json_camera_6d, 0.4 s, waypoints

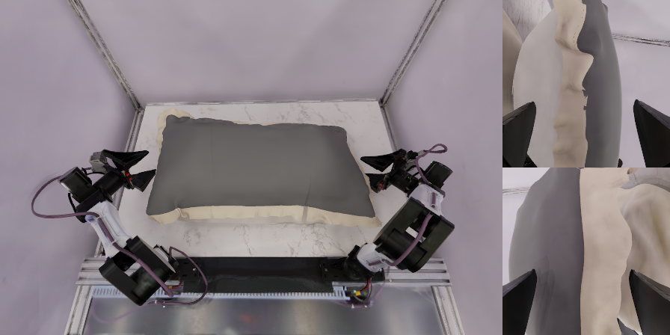R 374 -2 891, -60 -56 57, 18 60 78, 85. L -319 -14 829, 53 -67 52, -2 -62 -78, 85. Camera 977, -4 -49 -87
{"right": {"position": [0.374, -0.002, 0.891], "rotation": [0.777, -0.571, 0.266, 0.178, 0.604, 0.777], "gripper": 0.085}, "left": {"position": [-0.319, -0.014, 0.829], "rotation": [-0.847, -0.406, 0.344, -0.019, -0.623, -0.782], "gripper": 0.085}}

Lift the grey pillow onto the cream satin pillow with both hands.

{"right": {"position": [0.415, -0.011, 0.900], "rotation": [0.866, -0.466, 0.179, 0.191, 0.641, 0.743], "gripper": 0.086}, "left": {"position": [-0.357, -0.021, 0.833], "rotation": [-0.911, -0.348, 0.222, 0.031, -0.595, -0.803], "gripper": 0.086}}
